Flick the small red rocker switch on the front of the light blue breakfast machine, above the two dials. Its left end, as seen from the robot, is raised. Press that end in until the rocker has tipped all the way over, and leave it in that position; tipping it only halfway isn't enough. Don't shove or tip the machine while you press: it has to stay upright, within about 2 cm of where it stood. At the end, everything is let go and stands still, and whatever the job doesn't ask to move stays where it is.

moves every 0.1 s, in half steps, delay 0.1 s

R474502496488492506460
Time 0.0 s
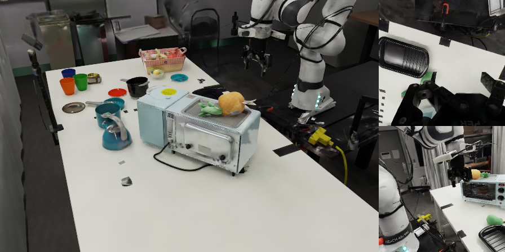C531 R571643596500600508565506424088e669538648

R448504492476484510460
R426506489466476516460
R418510487460474516460
R418510481458472516460
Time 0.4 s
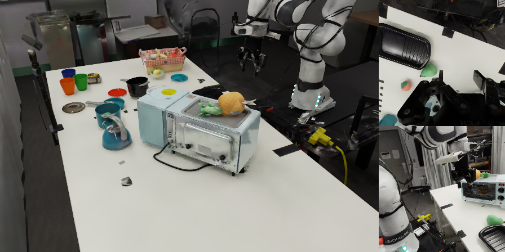C531 R560644596492599492572501431048e666537650

R418510477458472516460
R416510473460470518460
R414510471460470518467
R412510469460470518477
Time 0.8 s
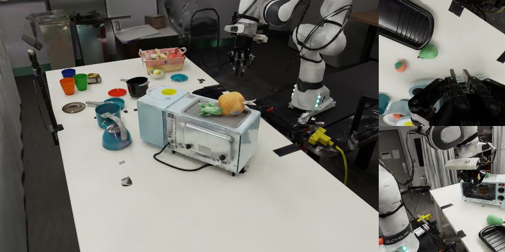C531 R549645593486594470582493442007e657537654

R408508469462472520488
R404506469462472520500
R402504469464472520500
R400504467464472522500
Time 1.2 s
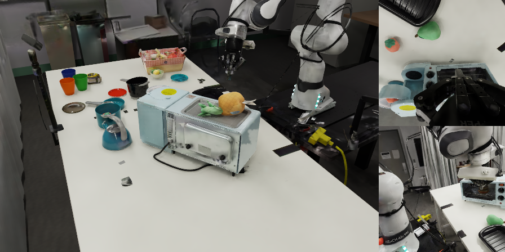C531 R538647588485584448589490456000e644537658

R398502467464472522500
R398502465464472524500
R400502463464472524500
R426496471474480518500
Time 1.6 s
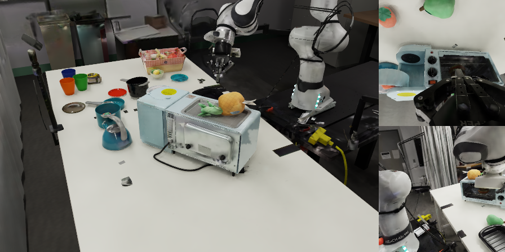C531 R527649584484573434594492468000e631539660

R436492468474480516500
R442488468472480514500
R446488466470480514500
R458486472474486510500
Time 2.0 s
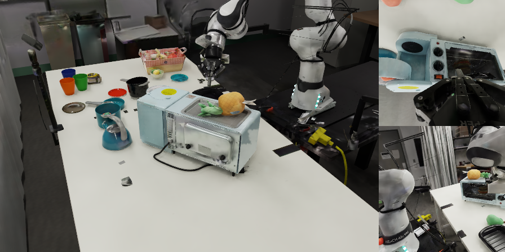C531 R519651581486566427597496477000e620543663

R464486474474488508500
R468486476476488508500
R468488478478488508500
R468490478480488508500
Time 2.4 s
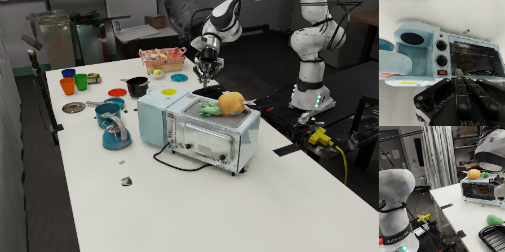C531 R514651578487558420598497482000e613549669

R470490480482488508500
R472492482484488506500
R472492484484488506500
R476494486486490506500
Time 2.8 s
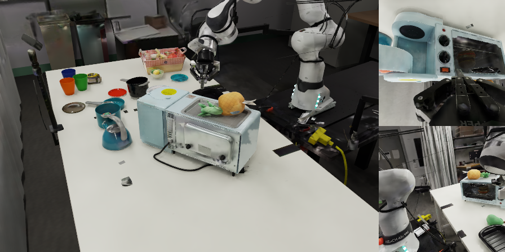C531 R512650576489554417599498485000e610553672

R480494490490492506500
R486494494492494506500
R488494496494494504500
R490494498496494504500
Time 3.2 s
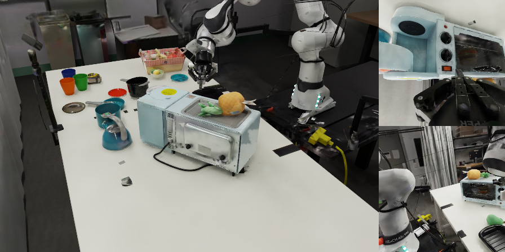C531 R511650575489551415599498486000e608556674

R490494498496494504500
R490494498496496504500
R494496498
hold
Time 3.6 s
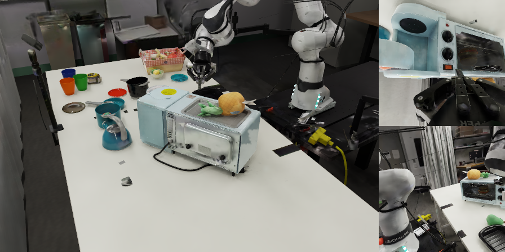C531 R510650575490550414599500488000e607557675

hold
hold
hold
hold
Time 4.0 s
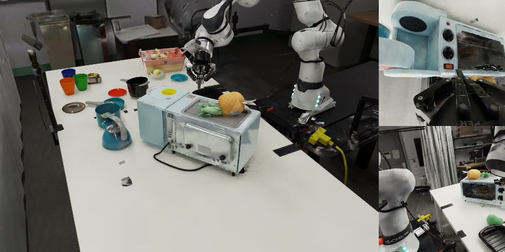C531 R510650575490549413599500489000e606558675

hold
R500514486
R498526474
R498534466
R492532470
R488526474
R486522478
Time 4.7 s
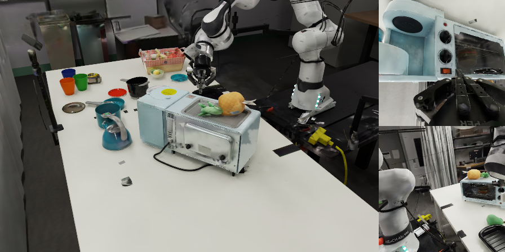C531 R511654570492549413600499491000e603560674

R484518482
R486516484
R486514488
R486512488
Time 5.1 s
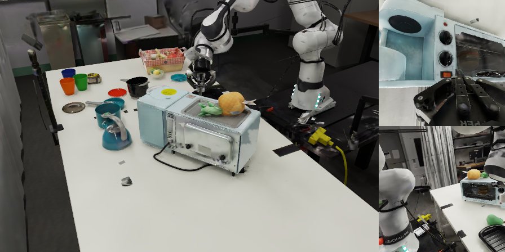C531 R510656567492549413600499491000e600562674

R484510486
R484508486
R486508490
R488506496
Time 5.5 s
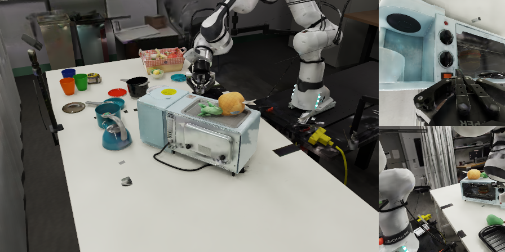C531 R510656565492549413600499491000e598563673

R488506500
R488506502
R488506502
R492504500
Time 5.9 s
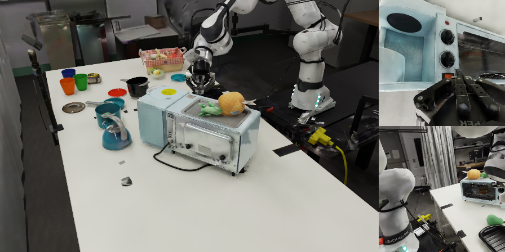C531 R509657565491549413599500490000e598563673

R496502500
hold
hold
hold
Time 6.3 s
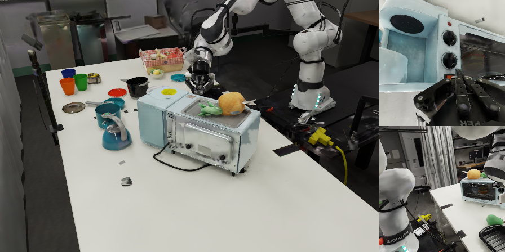C531 R508657565490549414599500489000e597564673

hold
R500498496
R500498494
R498498492
R496498490
R494498490
R494498488
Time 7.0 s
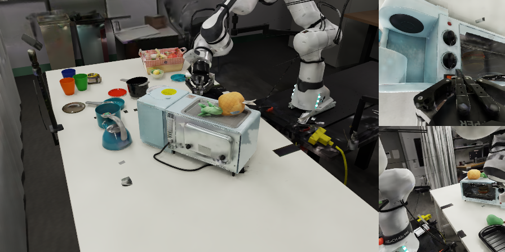C531 R508657564490550414599501489000e597564673

R492496486
R492496484
R490496484
R500500500500500500500
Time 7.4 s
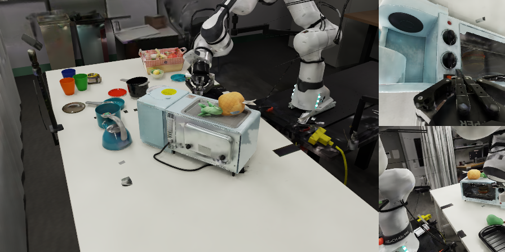C531 R508658563490550414599501489000e597564673

hold
hold
hold
R508496510
